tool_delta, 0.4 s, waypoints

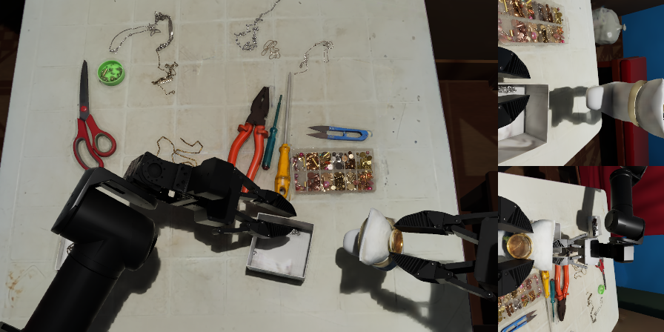R 155 685 102, -84 50 22, 25 -1 97, 33. L 4 821 159, 84 50 -20, -23 0 -97, 20. Camera 877, -6 95 29, 100 6 0

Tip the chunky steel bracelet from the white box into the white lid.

R500500500500500500467 L499499505500500500480
